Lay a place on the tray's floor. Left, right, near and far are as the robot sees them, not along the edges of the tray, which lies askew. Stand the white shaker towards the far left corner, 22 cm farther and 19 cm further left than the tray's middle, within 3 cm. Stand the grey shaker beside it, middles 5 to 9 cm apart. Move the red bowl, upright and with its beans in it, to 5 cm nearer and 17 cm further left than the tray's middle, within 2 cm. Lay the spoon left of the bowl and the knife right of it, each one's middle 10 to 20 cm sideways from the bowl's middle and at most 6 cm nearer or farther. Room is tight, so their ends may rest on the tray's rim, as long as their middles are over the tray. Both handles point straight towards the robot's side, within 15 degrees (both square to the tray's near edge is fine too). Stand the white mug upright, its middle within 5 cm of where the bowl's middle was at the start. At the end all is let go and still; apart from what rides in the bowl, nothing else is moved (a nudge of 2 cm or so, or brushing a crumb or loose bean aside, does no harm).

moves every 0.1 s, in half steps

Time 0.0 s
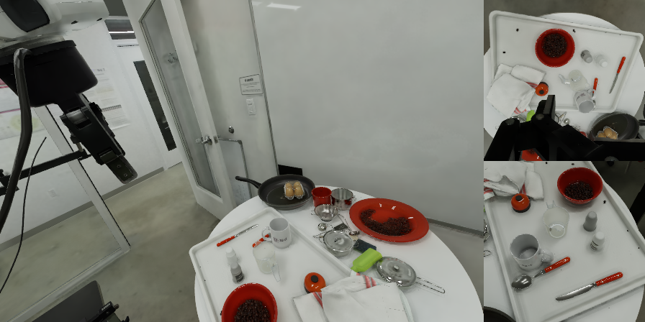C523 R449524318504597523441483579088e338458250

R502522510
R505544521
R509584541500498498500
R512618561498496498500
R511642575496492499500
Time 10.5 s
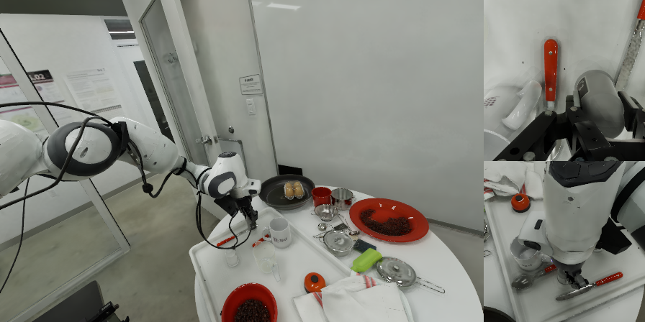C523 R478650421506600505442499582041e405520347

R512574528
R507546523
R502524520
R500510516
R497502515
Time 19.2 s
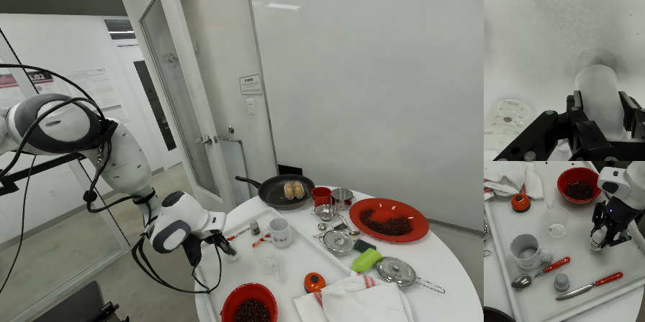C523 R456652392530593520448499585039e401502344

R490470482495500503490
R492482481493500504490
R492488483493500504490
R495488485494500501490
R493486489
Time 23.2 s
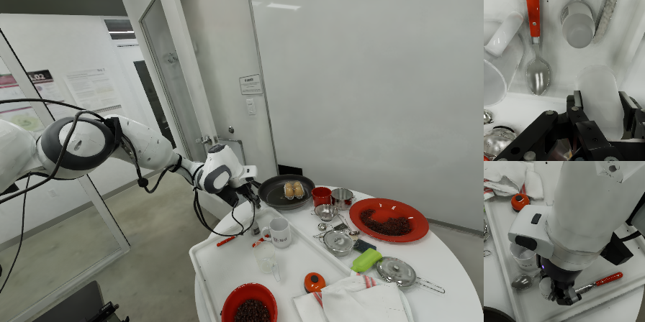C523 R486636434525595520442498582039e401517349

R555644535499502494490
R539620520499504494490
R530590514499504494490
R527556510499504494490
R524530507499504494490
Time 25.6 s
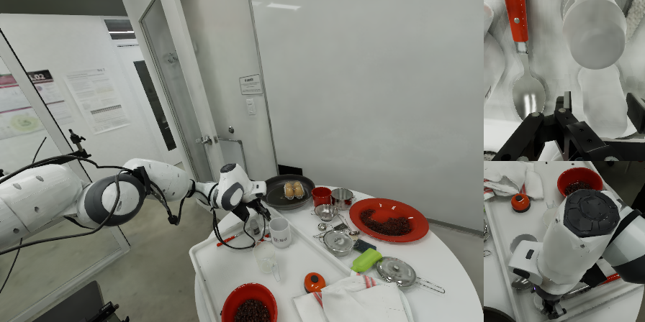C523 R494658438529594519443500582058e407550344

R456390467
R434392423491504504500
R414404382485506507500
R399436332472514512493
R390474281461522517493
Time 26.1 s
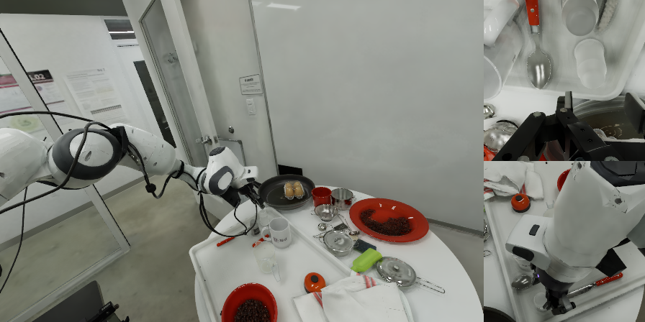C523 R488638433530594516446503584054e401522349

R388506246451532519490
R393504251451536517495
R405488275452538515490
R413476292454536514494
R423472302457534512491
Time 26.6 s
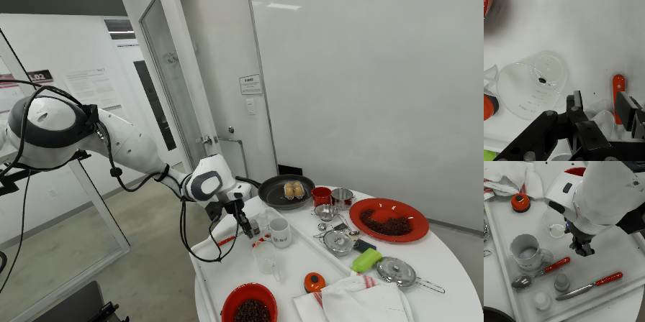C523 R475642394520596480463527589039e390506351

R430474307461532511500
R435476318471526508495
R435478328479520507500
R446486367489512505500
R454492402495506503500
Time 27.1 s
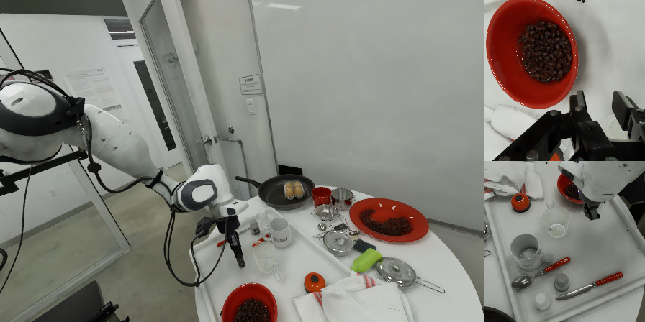C523 R467642364512591460473542587034e386500350

R465492446
R475488473
R479484488
R483482496506500501500
R485482495506500501500
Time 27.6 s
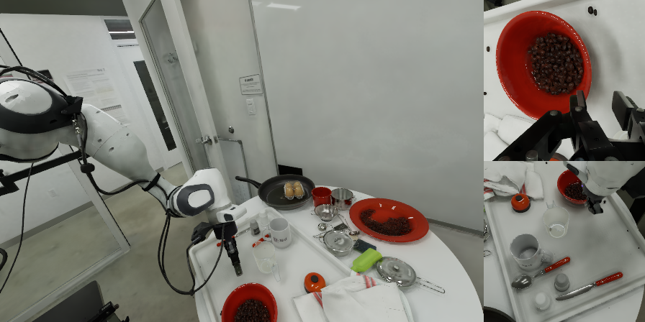C523 R465643360512590459474543587034e385499350

R486484493
R488490490
R490496492
R495502495
R500506498
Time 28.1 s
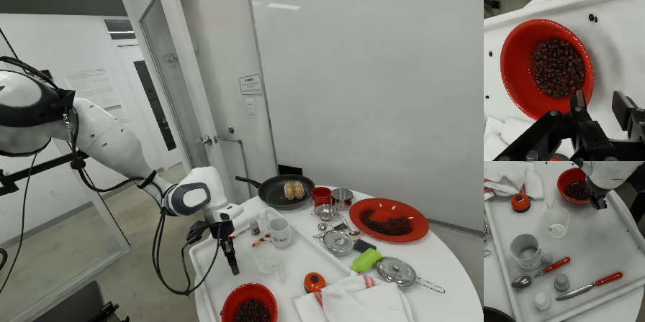C523 R463640359511591461474540588034e384495348

R502506502
R504506501
R505504503
R504504501
R504504501
R504504501
R504504501
R504504501
R504504501
R504504501
R505504503
R505504503
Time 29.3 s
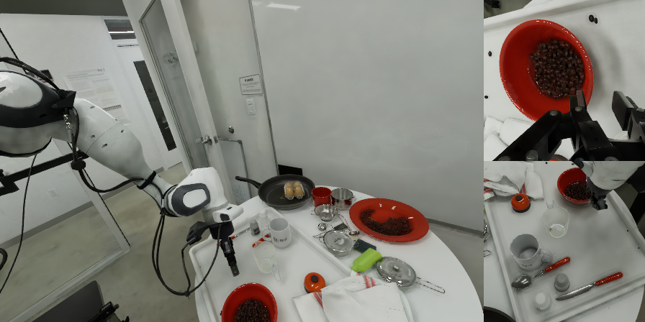C523 R463641359511591461474541587034e384495348

R504502501
hold
hold
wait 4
R501516494
R505534485
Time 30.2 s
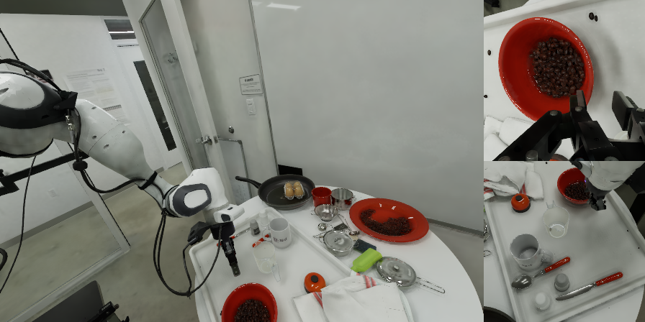C523 R464642359511591461474541587034e385497348

R510562473
R515584464
R517586465
R516582470
R511554485
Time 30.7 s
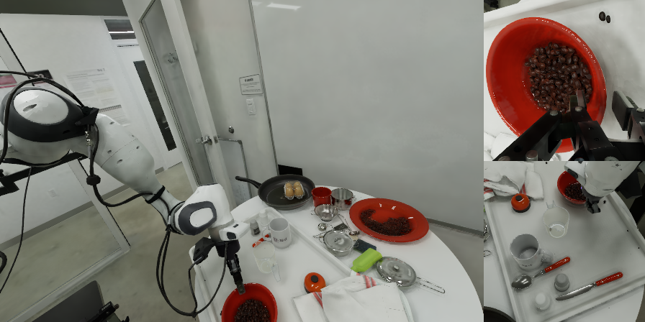C523 R465655352511591460473541587034e390504350

R508530498
R503510505
R502502510
R499500506
R499500504
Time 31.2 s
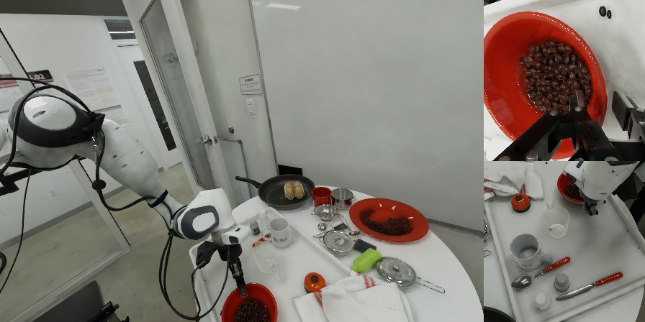C523 R466657352511591460473541587034e392507350

R498500500502502500466
R498500500502500500466
R498500500500500498470
R498500498500500498480
R498500498500500498490
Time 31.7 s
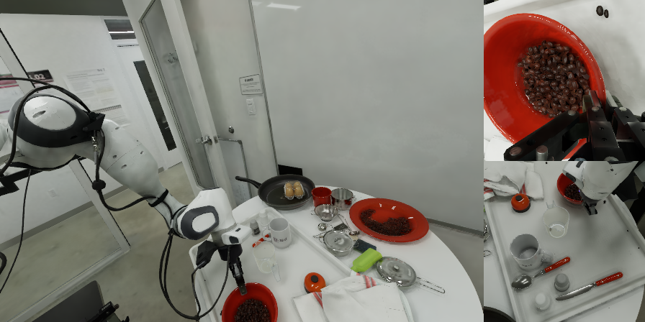C523 R466657352511592461474540588008e392507350

R498500498500500498492
R497484497500500498492
R497470497500500498492
R497454497
R499440496
R497444495
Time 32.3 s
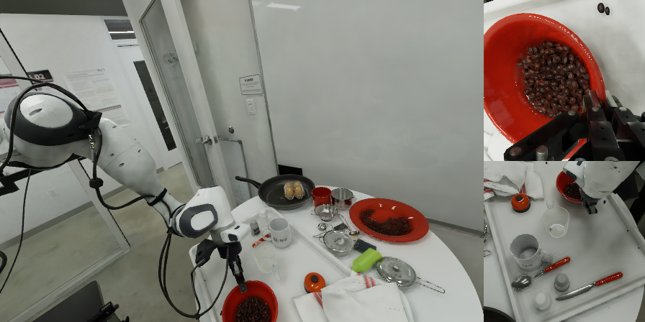C523 R467655353513591461474541588008e390506350

R494454493
R492466492
R492474490
R492476490
R492476490
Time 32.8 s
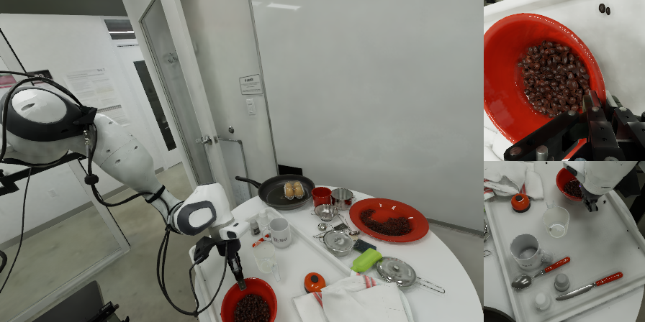C523 R467652353513592462475540588008e389503350

R494478493
R495482495
R497488497
R500494498
hold
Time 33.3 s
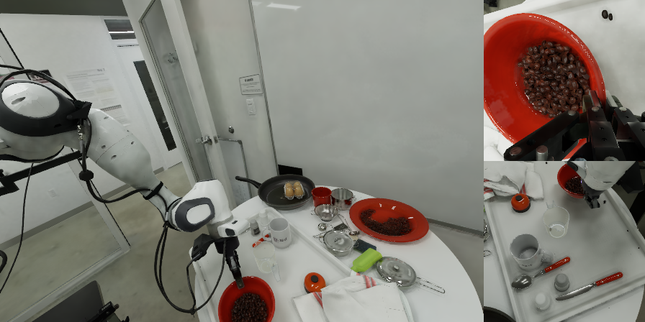C523 R466649352511592462474540588008e389500349

R502502498
R502504500
R502504500
R502504502
R502504502
R502504502
R502504502
R502504502
R502504502
R502504502
R502504502
R502504502
R502504502
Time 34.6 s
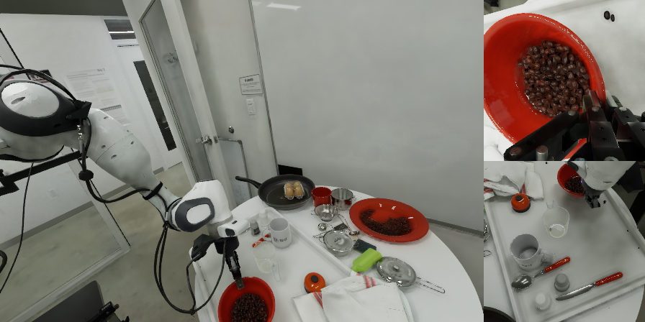C523 R466649352511591461474540588008e389500349

R502504502
R503502503
R503502503
R503502503
R497484515
R491468525
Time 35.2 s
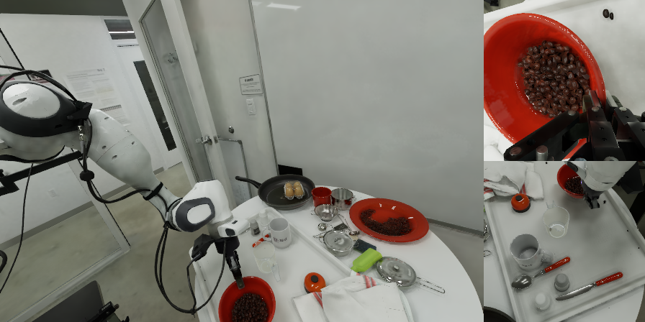C523 R466649353512591461474541588008e388500349

R474454559
R458444587
R443444611
R437448623
R437458623
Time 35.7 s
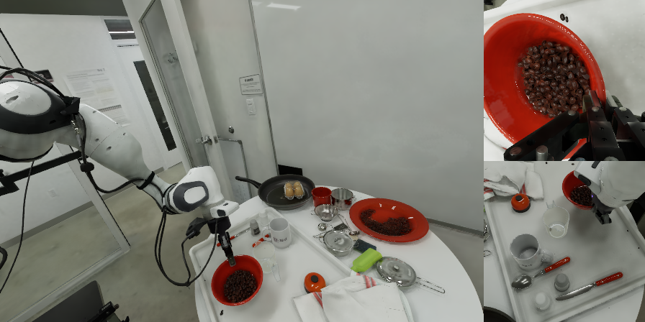C523 R460643369513592462474540588008e382499350

R441468622
R445486619
R447502620
R455530608
R462552597
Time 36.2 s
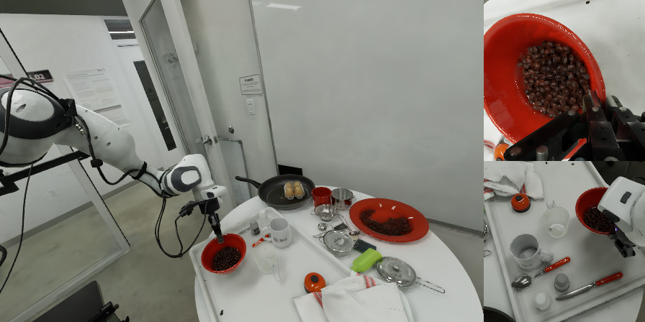C523 R447640394512592463474539588008e377503353

R474576567
R486590546
R495584524
R501572512
R504550507499502506492
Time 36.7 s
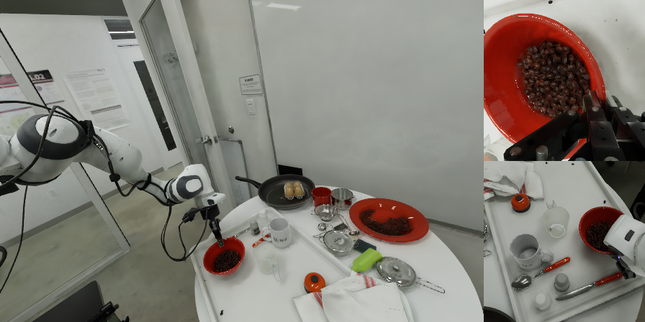C523 R445654400514591461474542587008e377515356

R502534510501502506492
R498518511501502506492
R494508510501502506492
R491504506501502506492
R491502504501504506492
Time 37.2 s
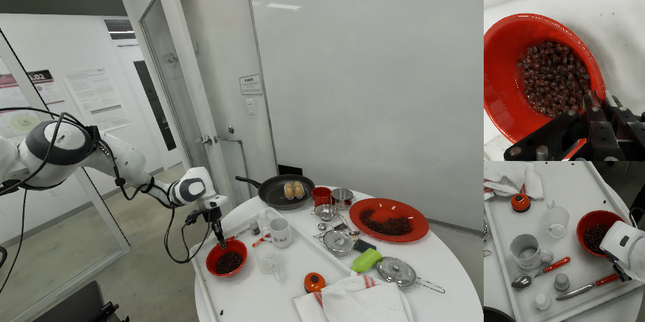C523 R446656401515591461474542587008e379519357

R490502502499504506492
R490502502499504506492
R492504502501502506520
R496504501501502506520
R496504501501502504520
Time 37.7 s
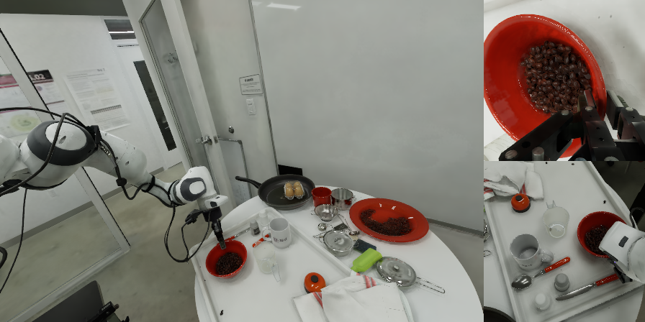C523 R445656401513591460474542587023e379519357

R496504501501500504510
R494504501
R496504501
hold
hold
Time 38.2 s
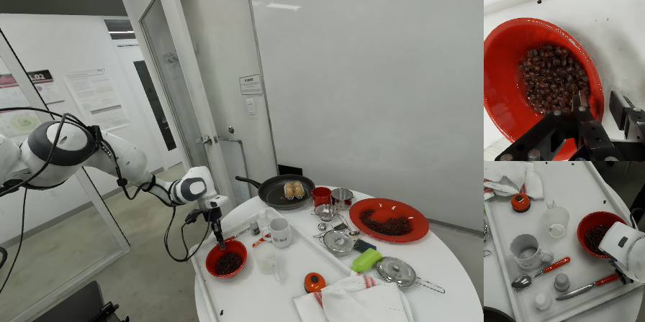C523 R445657402511591461474541588029e380519357

hold
hold
hold
hold
R500474510
R497448521
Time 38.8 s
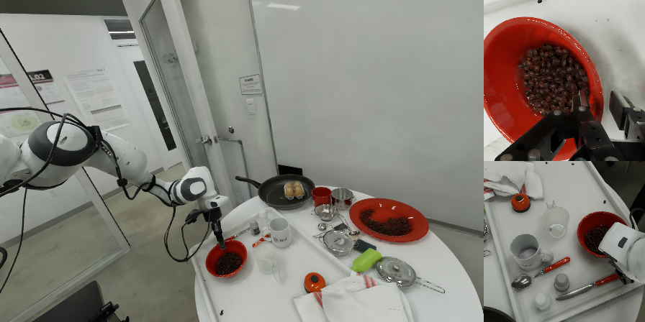C523 R445656402511591461473541587029e381519356

R503428540508498508500
R506414554516496517500
R527424576535492539500
R547442590554488560500
R556470584550490557500
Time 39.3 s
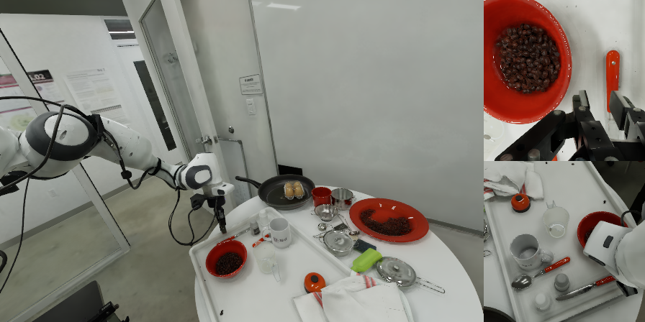C523 R448647415496597478463519591029e388514353

R563488572541492544500
R538498549524494525500
R507510539511496512500
R484518528503496503500
R478516521
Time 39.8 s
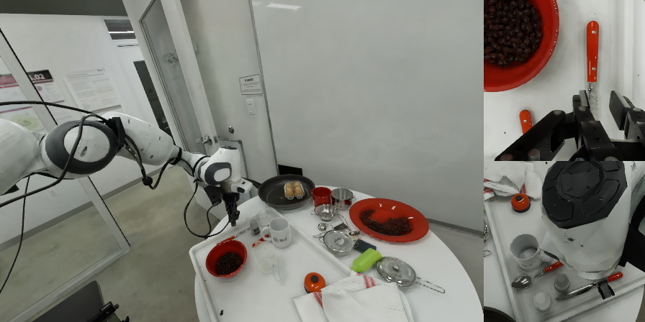C523 R456645421481598492459499591029e403518348

R483510514
R492506508
R497502503
hold
R501500496
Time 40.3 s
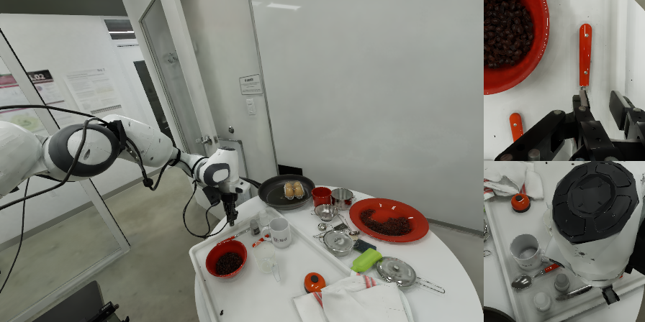C523 R454646423481598492458499591029e402520348

R503500495
R503500495
R502500498
hold
hold
hold
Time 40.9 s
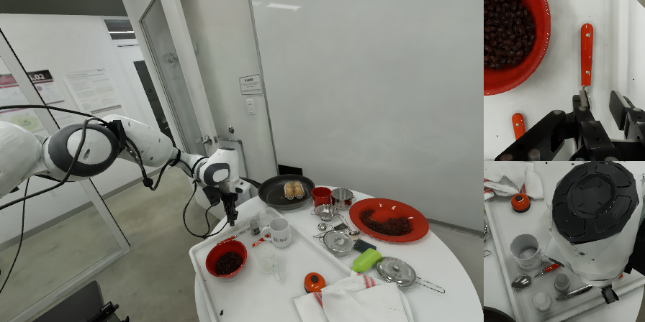C523 R454646423481598492459500591029e402520349

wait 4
R494522493
R489544488
R482574485
R479596488502498500500
R483592496
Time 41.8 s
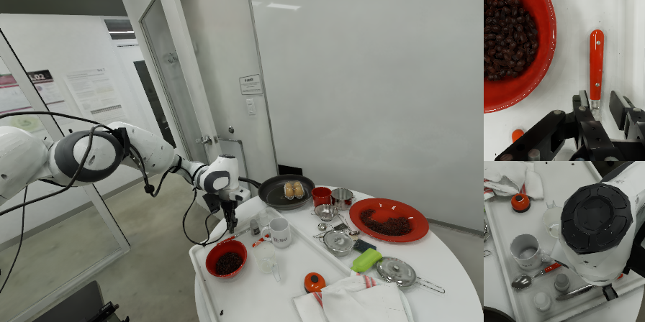C523 R452655419481597489459502591029e402524349

R486576503
R494550510506498499500
R497530515508500500500
R502514518508500500500
R502508516506500501500
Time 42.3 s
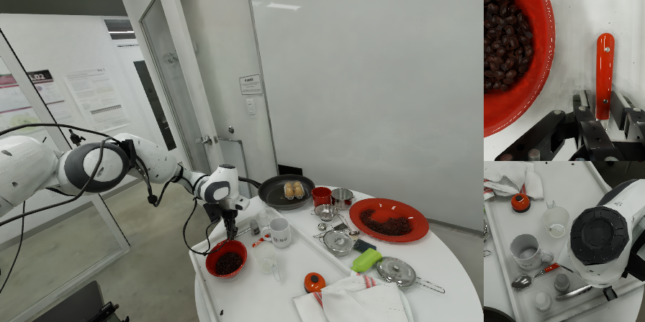C523 R450663418481597488458503591029e402530349

R502506516506500501500
R501504514506500501500
R501504512506500501500
R500504510506500501500
R502504510506500501471
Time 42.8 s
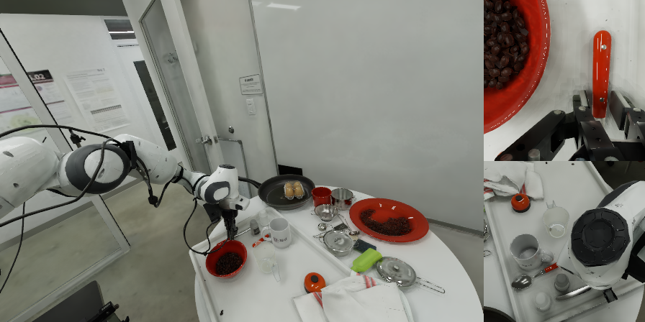C523 R450664419481598489458502591027e402531349

R501504506504500501471
R503502503504500501475
R502500502502500502485
R500500500502498500487
R500500500500498500487
